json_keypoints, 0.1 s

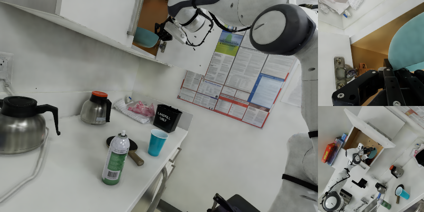R 830 -38 576, 79 -4 -62, 20 96 20, 6. Camera 48 534 420, 70 -68 -22, -62 -73 30
{"arm": {"points": [735.2, -33.7, 649.5, 827.1, -50.4, 573.1, 832.2, -25.8, 578.1]}}

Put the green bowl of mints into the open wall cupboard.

{"arm": {"points": [776.1, -13.7, 646.7, 868.0, -36.6, 572.2, 873.5, -17.6, 575.9]}}
